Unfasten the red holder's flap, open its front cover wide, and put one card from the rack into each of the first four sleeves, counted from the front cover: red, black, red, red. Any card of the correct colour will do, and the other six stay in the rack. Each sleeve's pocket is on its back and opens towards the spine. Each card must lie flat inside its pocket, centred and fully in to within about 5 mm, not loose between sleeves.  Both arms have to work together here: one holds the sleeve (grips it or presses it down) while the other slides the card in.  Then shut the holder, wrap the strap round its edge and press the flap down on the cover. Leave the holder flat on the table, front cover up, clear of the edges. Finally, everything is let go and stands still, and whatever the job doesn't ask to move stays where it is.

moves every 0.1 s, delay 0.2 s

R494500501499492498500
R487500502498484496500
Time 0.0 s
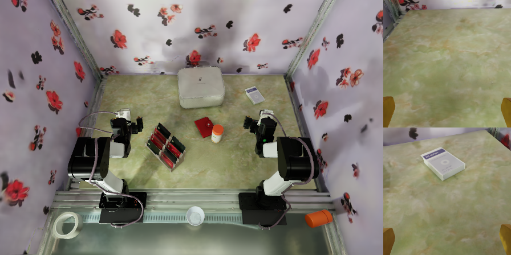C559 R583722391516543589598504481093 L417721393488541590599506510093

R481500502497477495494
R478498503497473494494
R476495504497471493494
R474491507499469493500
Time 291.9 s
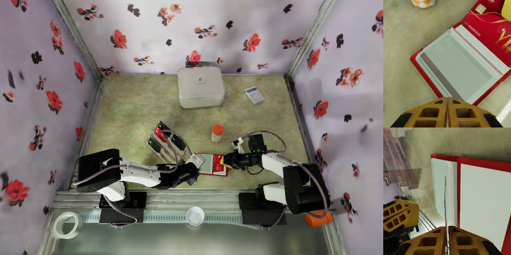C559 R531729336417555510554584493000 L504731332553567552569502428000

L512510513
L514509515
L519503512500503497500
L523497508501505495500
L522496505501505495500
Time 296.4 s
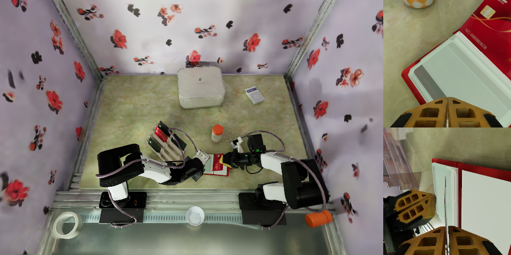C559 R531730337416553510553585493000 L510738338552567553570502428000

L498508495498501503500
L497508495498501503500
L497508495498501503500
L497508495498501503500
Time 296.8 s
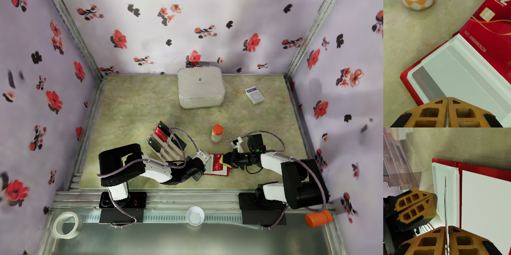C559 R531730337416553510553585493000 L511738339552567553570503428000

L497508495498501503500
L497508495498501503500
L497508495498501503500
L497508495498501503500
L497508495498501503500
L497508495498501503500
L497508495498501503500
L497508495498501503500
L497508495498501503500
L495501495499501501500
L494495495500501499500
L495489495500501498500
L496484495501501496500
L498484495501501496500
L502484496501501496500
L504486497501500496500
L505488498501500497500
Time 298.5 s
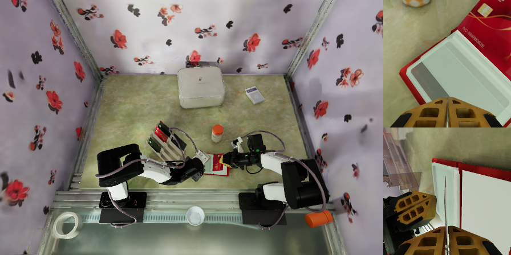C559 R531730337416553510553585493000 L510738338552568551569502428000

L504488498502500497500
L504488499502500497500
L504488499502500497500
L504488499501500496500
L504488499501500496500
L504488499501500497500
L504488500502500497500
L503489500501500497500
L504489500501500496500
L505490500502500496500
L504493500501500497500
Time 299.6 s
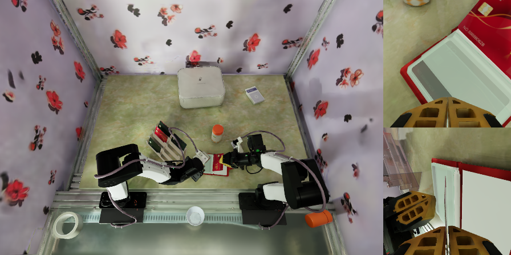C559 R531730337416553510553585493000 L510737338552569551569502428000

L503496501
L502496502
L502496502
L502496502
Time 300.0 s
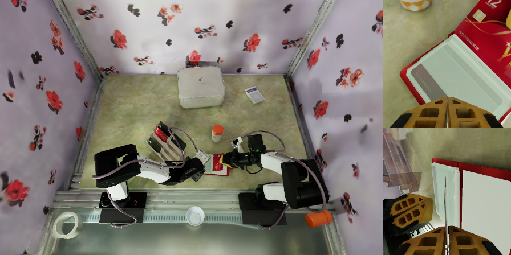C559 R531730337416553510553585493000 L510736337553568551568501427000

L502497502
L502498502
L502498502
L501498502
L501499501
hold
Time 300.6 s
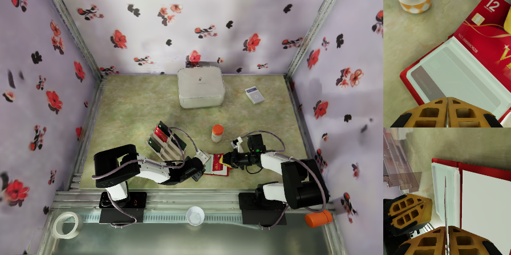C559 R531730337416553510553585493000 L511735337554567551568501427000

hold
hold
hold
L504500500
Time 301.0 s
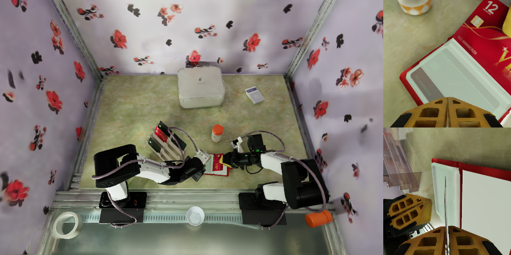C559 R531730337416553510553585493000 L511735337554566551568501427000

L509500500
L508501500
L504505499
L498515498499500504500
L497520498499500506500
L497522498499500506500
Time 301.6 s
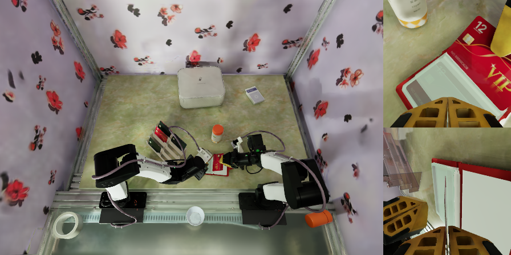C559 R531730337416553510553585493000 L514732338557564552568499427000

L496523498498500507500
L495520498499500506500
L493518499499499506500
L493516499499499505500
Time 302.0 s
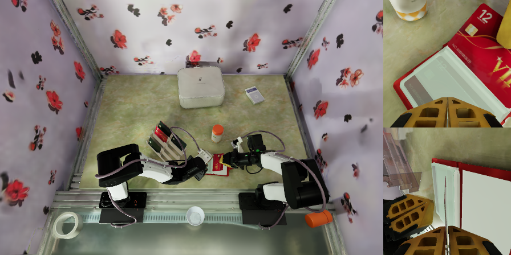C559 R531730337416553510553585493000 L514735338555566551568500427000

L491516498499499505500
L488516498499499505500
L489516498499499505500
L489516498499499505500
L489516498499499505500
L488516498499499505500
L488516498499499505500
L490515498499499505500
L493512499499499504500
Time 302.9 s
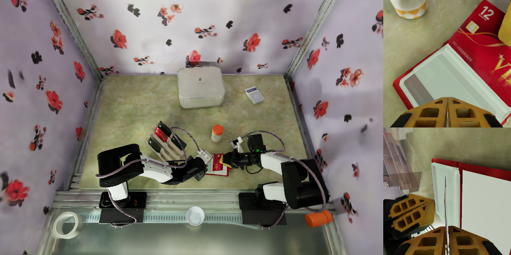C559 R531730337416553510553585493000 L513736338554567551568501427000

L495508500499499503500
L495508499499500503500
L495507499499500503500
L495507498499500503500
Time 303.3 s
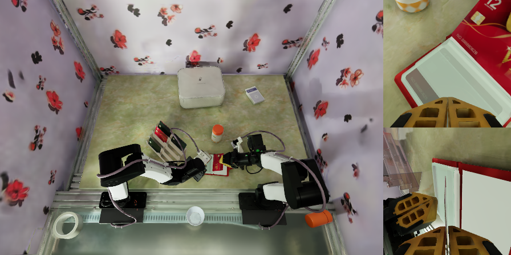C559 R530730337416553510553585493000 L512737338553567552569501427000

L495507498499500503500
L495507498499500503500
L495507498499500503500
L495507498499500503500
L495507498499500503500
L495506498499500503500
R505501499 L495506498499500503500
R508501499 L495506498499500503500
R510501499 L495506498499500503500
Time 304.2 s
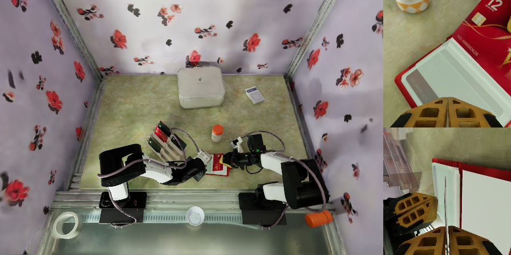C559 R531730337416553510553584493000 L512737338553567552569501428000

R507500499 L496505498
R502501499 L496505498
R499504498 L496505498
R498506499 L496505498
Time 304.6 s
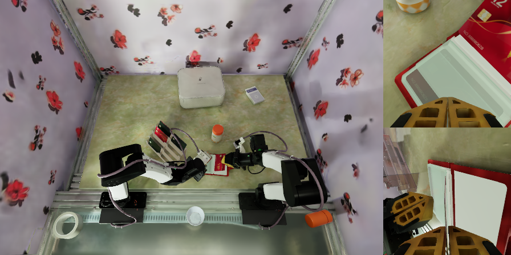C559 R533731337416554511553584493000 L512737338553566552569501428000

R497507499 L496505498
R497505500 L496505498
R497504500 L497505498
R498503498 L497505498
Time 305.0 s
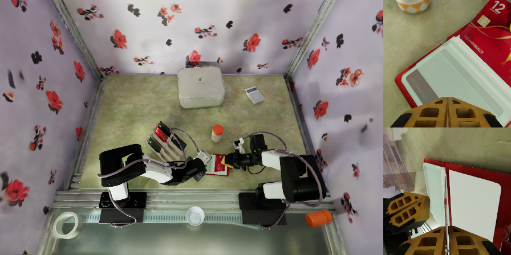C559 R533732337416554510553584492000 L512737338553566552569501428000

R498503497 L497505498
R499503496 L496505498
R499503496 L497505498
R499502497 L497505498
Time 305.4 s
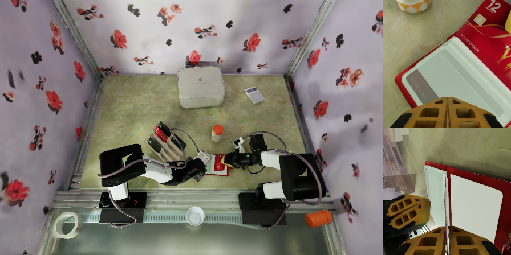C559 R533732338416554511553584493000 L512737338553566553569502428000

R499501499 L496505498
L496505498
L497505498
L496505498499501502500
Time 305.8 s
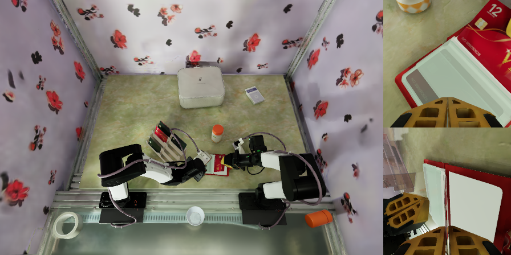C559 R532733337416553511553585493000 L512737338553566553569502428000

L497504498
L497505498499501502500
L497505498498501503500
L497505498499501503500
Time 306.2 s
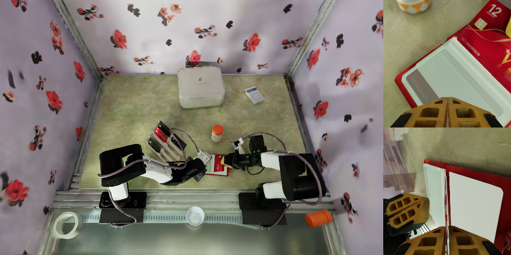C559 R532733337416553511553585493000 L512737338553566553569501428000

R499502498 L497505498499501503500
R498503496 L497505498499501503500
R496504496 L497504498499501503500
R496505497 L497505498498501503500
R496504500 L497505498499501503500
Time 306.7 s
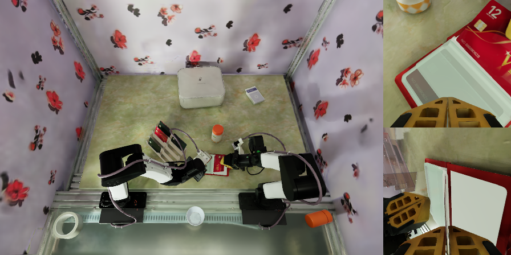C559 R531733336415552510552585494000 L512737338553566553569501428000

R496504502499502498500 L497505498499501503500
R496504502499502498500 L497505498498501503500
R495504501499502498500 L497505498498501503500
R497504500499502498500 L497505498498501503500
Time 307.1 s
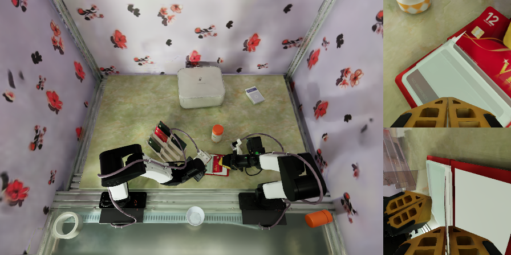C559 R530733336415552510551586494000 L512737338553566553569502428000

R499504500499501498500 L497505497498501503500
R500504500499501497500 L497505497498502503500
R500504500499501497500 L498505497498502502500
R501504500499501497500 L497505497498502503500
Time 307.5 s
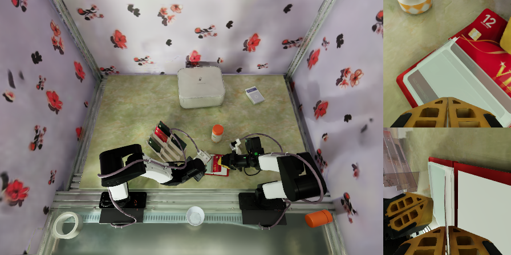C559 R529733336415551511551586494000 L512737338553566553570502428000

R501504500499501497500 L498505496498502503500
R501504500499501497500 L498505496498502502500
R501504500499501497500 L498505496498502502500
R501504500499501497500 L497505497498502503500
R501504500499501497500 L498505497498502503500
R501504500499501497500 L498505497498502502500
R501504500499501497500 L498505496498502502500
R501504500499501497500 L498505496498502503500
R500501500499501497500 L498505496498502503500
R499498501499501497500 L498505497498502502500
R499498501499501497500 L497505497498502502500
R498497501 L497504497498502502500
R497495502 L496504496498502502500
R496494502 L495504496498502502500
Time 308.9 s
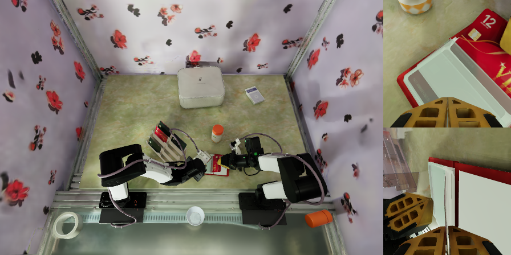C559 R528733336415552511552585494000 L512737338553566554570502429000

R495493502 L494504496498502502500
R496494502 L495504495497502502500
R497494502 L496504495497502503500
R497495502 L497504495497502503500
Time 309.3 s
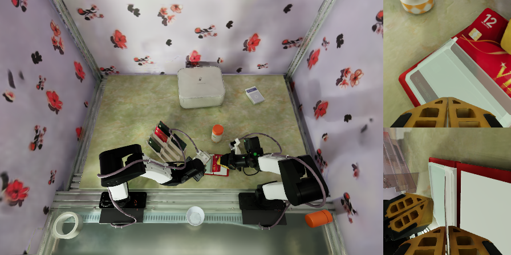C559 R528733336416553511553585494000 L511737338553565554570502429000

R498495502 L497504495497502503500
R498495502 L497504495497502503500
R498495502 L497504495497502503500
R498495502 L497504496497502503500
R498495502 L497504496497502503500
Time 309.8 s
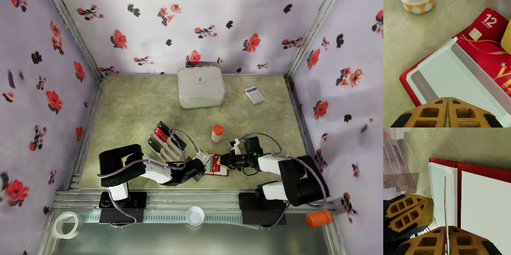C559 R528733336416554511553584494000 L511737338553565554570502429000

R498495502 L497504495497502503500
R498495502 L497504495497502503500
R498495502 L497504495497502503500
R498495502 L497504496497502503500
R498495502 L497504496497502503500
R498497501 L497504495497502503500
R498499501 L497504495497503503500
R498499501499500501514 L497504495497502503500
R498499501499500501512 L497504495497502503500
R498498501500500501508 L497504495497503503500
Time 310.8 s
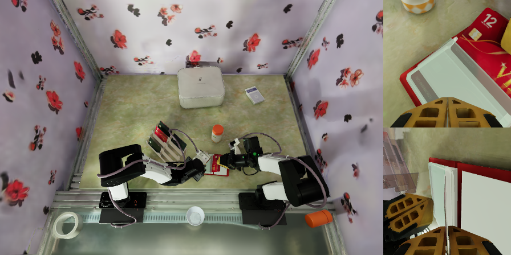C559 R528733336417554511554584493002 L511737338553565554570502429000

R500497504 L497504496497502503500
R500497504 L497504495497502503500
R500497504 L497504495497503503500
R506504502501500496506 L497504495497502503500
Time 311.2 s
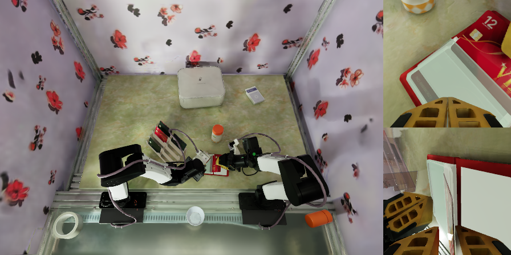C559 R527733336417554510554584491012 L511737338553565554570503429000

R511510499500499492506 L497504495497502503500
R513513498500498490500 L497504495497503503500
R514513499498499486500 L497504495497502503500
R515513500497500483500 L497504495497502503500
R516513500496502479500 L497504496497502503500
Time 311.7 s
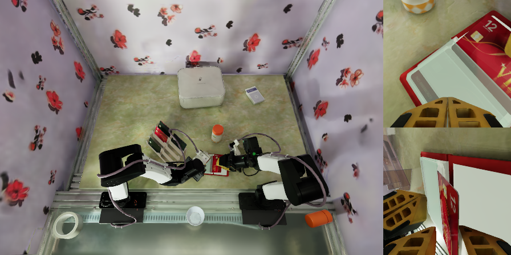C559 R528734335419558508557582493017 L511737338553565554570503429000

R517514499495503477500 L497504496497502502500
R517512499496503476500 L497504496497502502500
R518511500495504476500 L497504496497502502500
R513507501498502478500 L497504496497502503500
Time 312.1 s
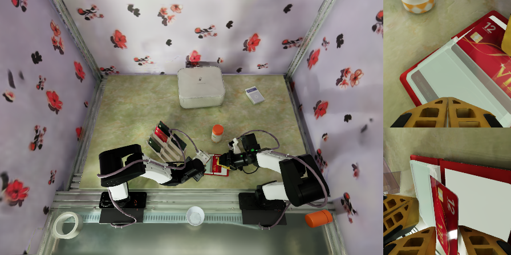C559 R530735336427568506568573492017 L511737338553565554570503429000

R507503502500500481500 L497504496497502502500
R507502501500500486500 L497504496497502502500
R507501502500501490500 L497504496497502502500
R507501501500502494500 L497504496497502502500
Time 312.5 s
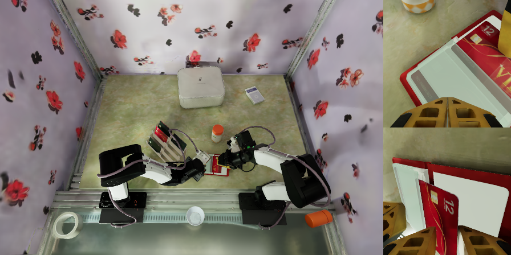C559 R530736336439579504579561492017 L511737338553566554570503429000

R505500501500502495500 L497503496497502502500
R505499501500501496500 L497504496497502502500
R505499501500501496500 L497504496497502502500
R504499501500501496500 L497503496497502502500
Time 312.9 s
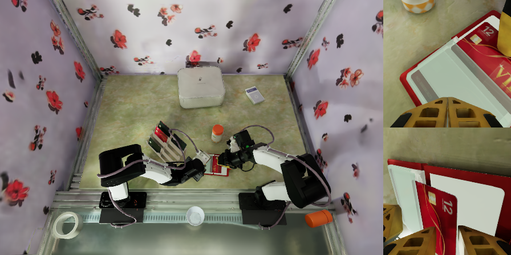C559 R531737336440580505580560492017 L511737338553566554570503429000

R504500500 L497503496497502502500
R503500500 L497503496497502502500
R502501500 L497504496497502502500
L497503496497502502500
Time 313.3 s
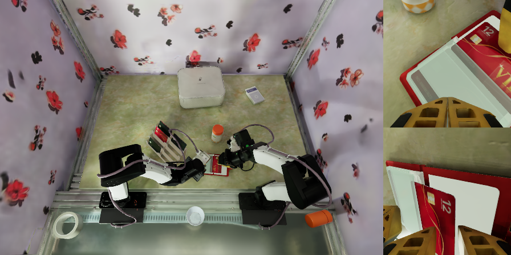C559 R531736337443582505581558491017 L511737338553566554570503429000

L497503496497502502500
L497504496497502502500
R497501500 L497504496497502502500
R493502500500500498500 L497504496497502502500
R489502500 L497504496497502502500
R486503501500500497500 L497503496497502502500
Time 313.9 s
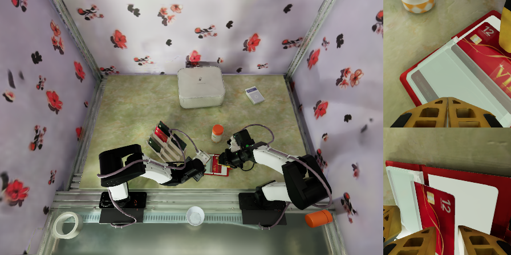C559 R532736337444582505582557491017 L511737338553566554570503429000

R485502504 L497504496497502502500
R483502505499501498500 L497504496497502502500
R483502505 L497504495497502502500
R482503505500501499500 L497504496497502502500
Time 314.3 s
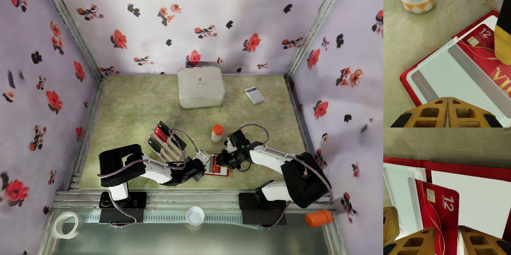C559 R528737336449586504585552491018 L511737338552566554570503429000

R486503505 L497503496497502502500
R487503505 L496503496497502502500
R487503505501501500500 L494503496497502502500
R486503505 L493502496498502502500
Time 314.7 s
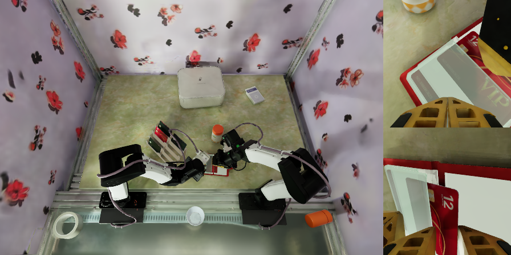C559 R525737336451587503587549490018 L511737338552566554570503429000

R486503505 L491502496497502502500
R488504505501500501500 L490503495497502502500
R489504504 L491503496497502502500
R489503504501499500500 L493503496498501502500
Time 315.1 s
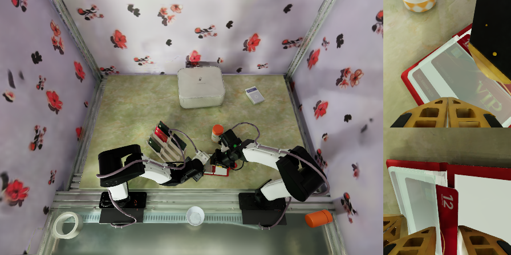C559 R523737336452588503587548489018 L510737338552566554570503429000

R491503503 L494502497498501502500
R493503504 L497500498
R494502503 L497500498
R495502503 L497500498
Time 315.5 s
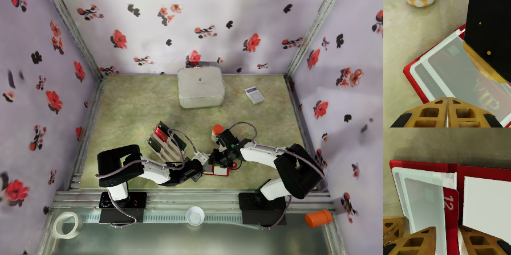C559 R522738337453588503588547490018 L509738338552567554570503429000

R495502503 L497500498
R495502503 L497500498
R495502503 L499500499
R495502503
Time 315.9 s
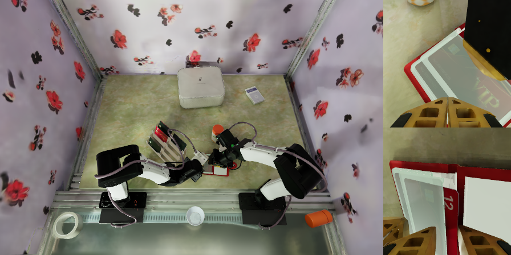C559 R522738337454588503588547490018 L509738337551567553570503429000

R496502502
R496502502
R496502502
R496502502
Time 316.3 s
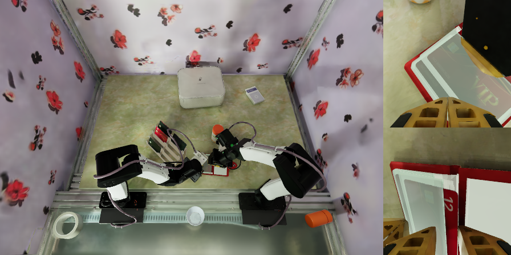C559 R521738337454589503588546489018 L508738337551568553570503428000

R496502502
R496502502
R496502502
R496502502
R496502502
R496502502
R494502502
R492502503
R491502503502500500500
R491502503
R493501502
R493501502501500500500
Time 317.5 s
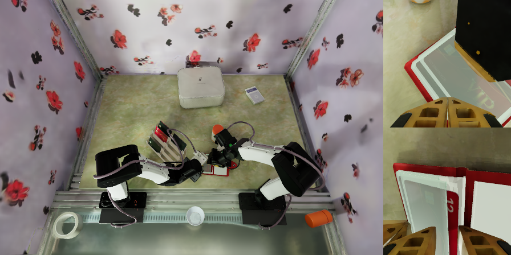C559 R520738337454589503588546490018 L508738337551568553570503428000

R494501502 L502500500
R494501502 L503500500
R495501502 L504500499
R496501502 L505499499
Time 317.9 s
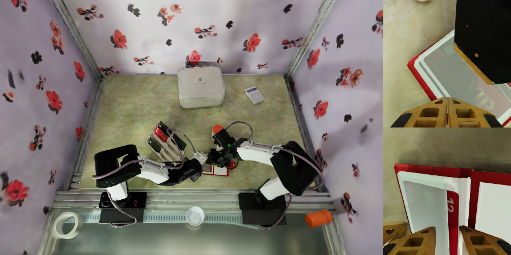C559 R519738337455589503589545490018 L507738337550569553570503429000

R496500502 L505499499
R496500502 L505499499
R496500502 L505499499
R496501502 L505499499
R496500502 L505499499
R496500502 L505499499
R496500502 L505499499
R496500502 L505499499
R497500502 L505499499
R497500502 L505499499
R496500502 L505499499
R502499500 L505499499
R508497498 L505499499
R512488491501500504500 L503492498501501496500
R516479485501500506500 L500485498501501494500
R527474482501499509500 L497483495501502495500
R536475482499498512500 L499479494501502496500
